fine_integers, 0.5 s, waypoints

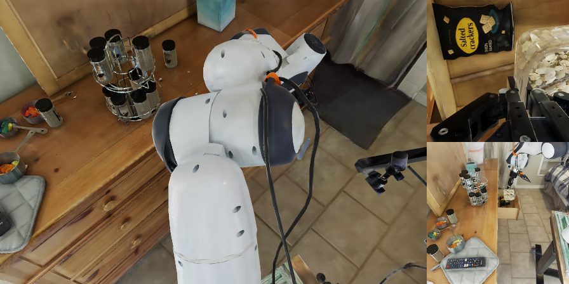R 520 -448 -37, 28 21 -94, -24 96 14, 11. Camera 24 20 793, 46 -29 -84, -52 -85 0
52036,-44759,-3658,-3076,28040,2571,1069

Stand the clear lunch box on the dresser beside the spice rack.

50047,-28295,10244,-3017,28051,2779,0
